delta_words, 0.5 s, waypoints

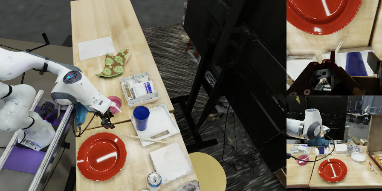R -155 859 482, 32 95 -3, -17 9 98, 63. Camera 1035, 0 80 60, 100 0 0

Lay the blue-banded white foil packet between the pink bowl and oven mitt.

R right 3 away 105 tipnear 14 ccw 12 tipright 5 close 11
